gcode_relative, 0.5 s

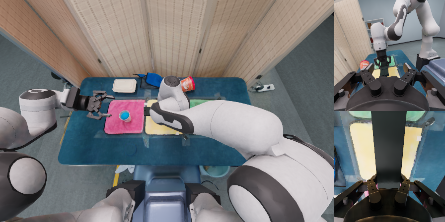R 534 30 140, 0 19 -98, -99 -10 -2, 59. L 470 267 326, 0 -98 -21, -99 3 -13, 85. Camera 210 -29 875, 41 3 -91, 4 -100 -1

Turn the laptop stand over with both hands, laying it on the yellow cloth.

T1 G91 G1 X7.5 Y1.7 Z-55.7 A-8.4 B-0.1 C-0.1 S25.4
T2 G91 G1 X0.0 Y0.6 Z-0.4 A0.1 B0.0 C0.3 S84.8
